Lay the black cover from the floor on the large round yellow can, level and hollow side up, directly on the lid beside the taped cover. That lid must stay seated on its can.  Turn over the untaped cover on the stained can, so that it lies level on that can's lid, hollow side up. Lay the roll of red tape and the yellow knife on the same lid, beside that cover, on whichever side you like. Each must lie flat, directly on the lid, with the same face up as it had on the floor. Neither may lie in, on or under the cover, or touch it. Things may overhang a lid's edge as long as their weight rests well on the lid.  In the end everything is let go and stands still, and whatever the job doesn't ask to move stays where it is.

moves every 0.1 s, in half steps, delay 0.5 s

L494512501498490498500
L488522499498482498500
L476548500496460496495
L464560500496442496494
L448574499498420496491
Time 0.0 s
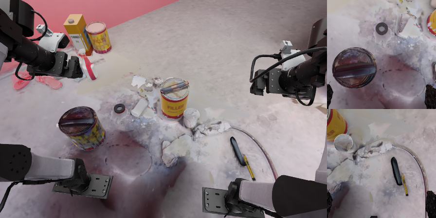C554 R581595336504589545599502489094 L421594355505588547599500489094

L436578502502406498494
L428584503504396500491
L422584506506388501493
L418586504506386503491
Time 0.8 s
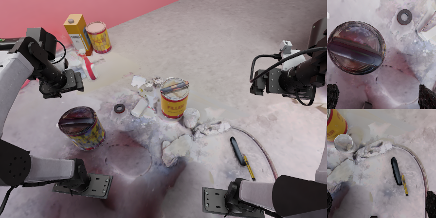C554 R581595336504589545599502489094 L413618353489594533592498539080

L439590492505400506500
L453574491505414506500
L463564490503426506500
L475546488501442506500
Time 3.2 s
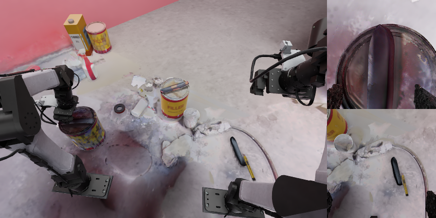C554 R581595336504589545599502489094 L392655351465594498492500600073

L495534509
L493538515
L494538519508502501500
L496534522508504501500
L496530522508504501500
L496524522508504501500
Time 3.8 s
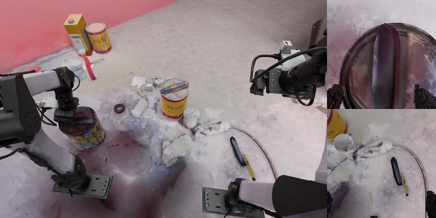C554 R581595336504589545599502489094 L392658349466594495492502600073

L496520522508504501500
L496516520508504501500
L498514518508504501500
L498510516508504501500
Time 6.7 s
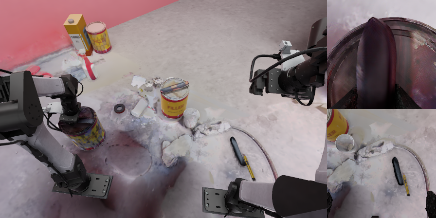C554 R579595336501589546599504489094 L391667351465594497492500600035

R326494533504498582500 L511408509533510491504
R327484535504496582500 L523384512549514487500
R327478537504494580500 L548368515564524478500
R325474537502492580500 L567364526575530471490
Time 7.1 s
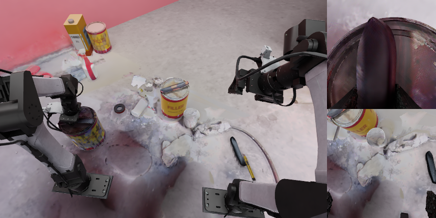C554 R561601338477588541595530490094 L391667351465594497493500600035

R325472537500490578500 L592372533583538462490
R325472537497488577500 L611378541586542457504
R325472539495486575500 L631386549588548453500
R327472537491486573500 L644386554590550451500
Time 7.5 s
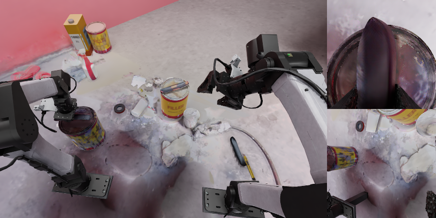C554 R536607342446577536579560490094 L392656352467593513496485599035

R335466534491484569500 L656384555594552451490
R340460530492484567500 L666376552595552449490
R356456524494484563500 L657366547592548451504
R369456517493486557500 L645354540590544453500
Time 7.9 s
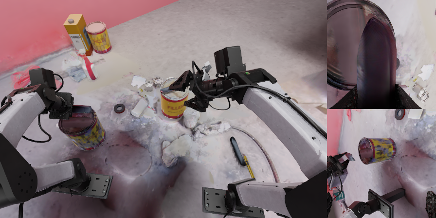C554 R509610345423556529556582490094 L402641353484586549503450587035

R391452513495486549500 L622352534582536458500
R406452507496488543500 L605354526575532463490
R426446507501490534500 L580364518563526470490
R438440508507494527500 L561374512556520476504
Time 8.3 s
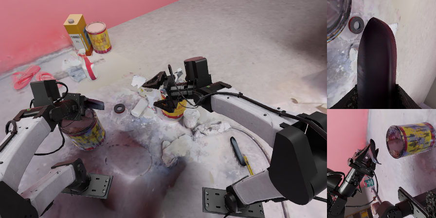C554 R484614349408535519532593483094 L423634357514563576506423563035

R446442507508496521500 L543398506542516482500
R450452507510496517500 L530418501533512487500
R453466509507498511500 L522430498525510490500
R455474508507500509500 L522438496521510492490
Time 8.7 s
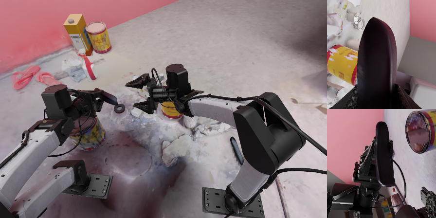C554 R468617351403520512516596476094 L440626362535537586499408540035

R461474510507502507500 L520444496519510492490
R463474512507502507500 L520444496520510494504
R469476513507504507500 L518448494518510494500
R473478511507504507500 L514456495514508497500
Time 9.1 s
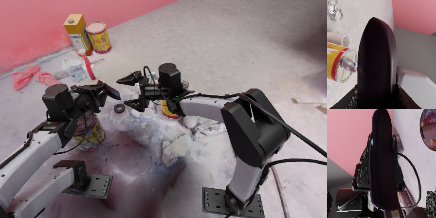C554 R460613351401513509510597476094 L444619363539524589495404528035

R479480510505502508500 L508464497512504497500
R483476510507502507500 L504474500508502499500
R487474509507502507500 L502484502
R489474507507502507500 L500488502
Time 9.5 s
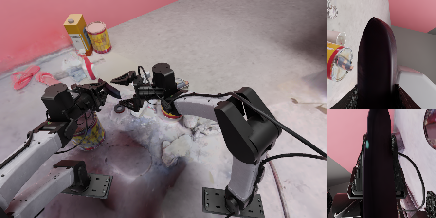C554 R456613351401512508510597477094 L445617364541521589494403525035

R487474507507502507500 L498490502
R489474507509502507500 L498492502
R488476505507502507500
R492486503504500504500 L498502500500500500490
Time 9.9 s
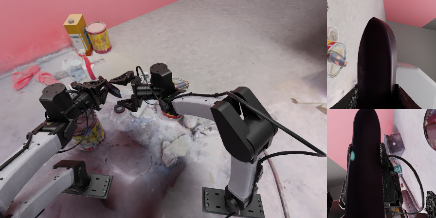C554 R454613351401512508510597476094 L446613363544516588493402521035

R496494502 L498504500498500500504
L498504500
L498504500
L498504500
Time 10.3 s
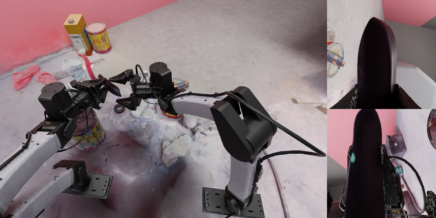C554 R453611352401510509508597478094 L446611363544514589493402520035

hold
hold
hold
hold
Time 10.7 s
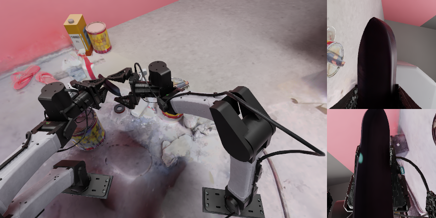C554 R452610352401508509506598479094 L447611363545514588493402519035

hold
R500500500500500500460 L500504500498500500490
R500498502500500500460 L498504500498500500504
R500498502500500500460
R500498502500500500472
R502500502498500500481
R502502500498500498492
R502502500498500498493
R502502500498500498493
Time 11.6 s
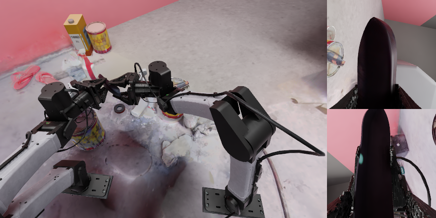C554 R452609352401508509506598479050 L447611363545514588493402520035

L498500500500498500536
L498502500500498500536
L500502500500498500522
L500502498
L492498485
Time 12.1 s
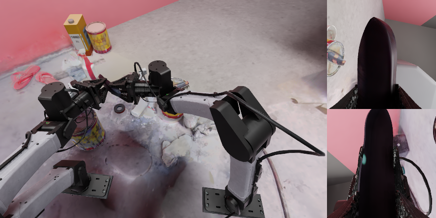C554 R452609352401508509506598480035 L447612363545515588493402520035

L485496471
R490508503510500497490 L472498463497498508500
R480522504517498490490 L468508457490500517500
R457548508534494479490 L449520473472500541500
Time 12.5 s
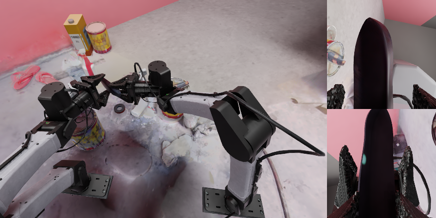C554 R452610352401509509507597479035 L447612363545515588493402520070

R436578508547492467490 L435520488460502562500
R416608508562490454490 L411518491449502579507
R410626507573488445490 L400540484438504586507
R411630513582488438490 L386556465428506587511
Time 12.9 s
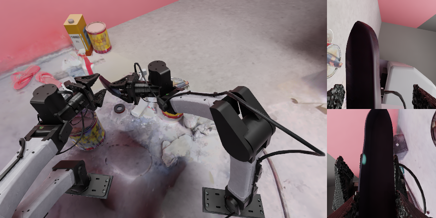C554 R452610353401509509507598479035 L443608359541513590493402517070

R417632514588488433490 L377554450424506590508
R425630515590486431490 L363546437424506590512
R431628517590486429490 L357536432422508590508
R437626518590486429490 L358536427424508584507
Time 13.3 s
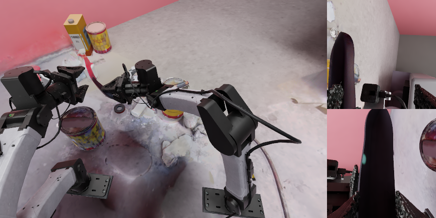C554 R441618355402520508520598501035 L429601360528533590519406529075

R446622519589486427490 L362534429425510578500
R458612518584488432490 L381532431434510567500
R470602517578490434490 L394528440441510558500
R487588515567492441490 L421526451454508543500
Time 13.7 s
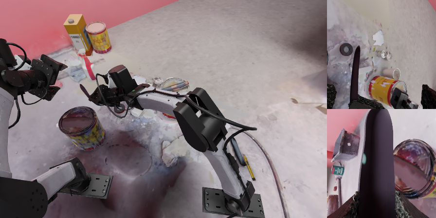C554 R425633357410541514543580541035 L407600358504565576552434554089

R495574515559492448490 L438522462461508532500
R505564512542494460490 L461520474472506521500
R509556511531496471490 L478518482479504512500
R509554507518498480490 L489518487484502506500
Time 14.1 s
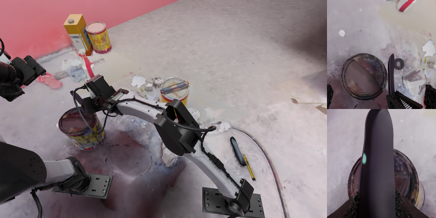C554 R414645358421555526555547569035 L388601352480579557569470566093

R506556503513500487490 L491518489486500503500
R504560500507500491490 L493518491488500501500
R502564498505498491490 L493518491488498501500
R498556496506498495490 L495516490490498501500
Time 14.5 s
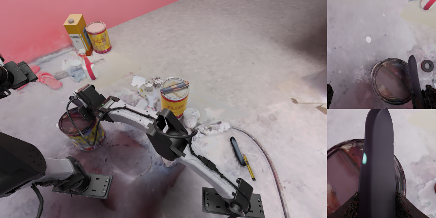C554 R411655360433562540558510581035 L378601347466582546575494566093

R496550498506498495490 L497512492492498499500
R496540498506498497490 L500508496
R494534499506498497490 L502506498
R494530497
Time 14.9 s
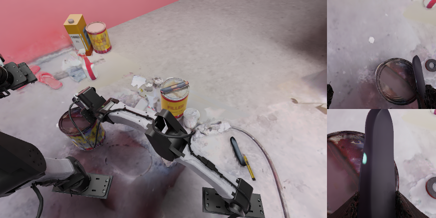C554 R412659361436564543558503581035 L377602346465583544575497566093

R496528496
R496528498
R496528496
R496532496
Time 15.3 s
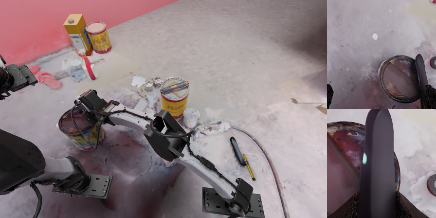C554 R412662361437565543558503581035 L376604345465584540575500566093

R498534496
R498532496
R498522498
R498514498
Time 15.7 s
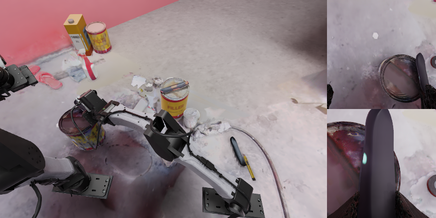C554 R412663361437565543558503581035 L376604345465585540575500567093

R500510498
R500510498
R500510498
R498506498
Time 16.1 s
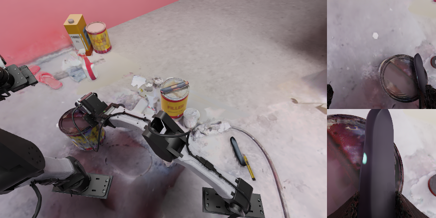C554 R412666361437565543558501582035 L376604345465585540575500567093

R500508498
R500508498
R500508498
R502506500
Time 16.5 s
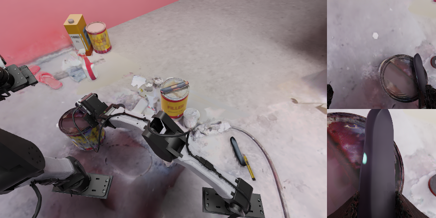C554 R412667361437564544558501582035 L376604345465585540575500567093

R502506500
R502506500
R502506500
R502506500
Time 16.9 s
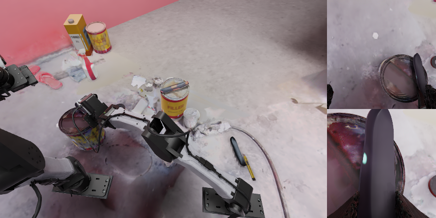C554 R412667361437564544557500582035 L376604345465585540575500567093

R502504500
R502504498
R502504500
R502504500
R502504498
R502504500498500500521
R502504500498500500521
R502504498498500500515
R500504498
R502490498
R502478498
R502462498
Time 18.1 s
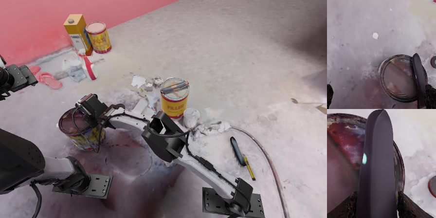C554 R412667361437564544558500582040 L376604345465585540575500567093

R502446498
R512428497498500498500
R522410498
R556406499498502498500
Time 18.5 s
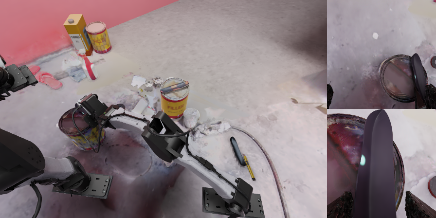C554 R411667361437563545558500582054 L376604345465585540575500567093

R590402497496504496500
R626406494496504496500
R647408508496506500500
R656414515499508506500
R650416517499506512500
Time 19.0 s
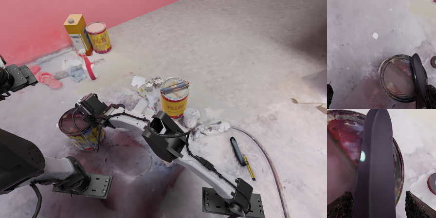C554 R413667360439566543558500582054 L376604345465585540575500567093

R641426508499504514500
R637436501498502516500
R636444497496502517500
R636452493496502517500
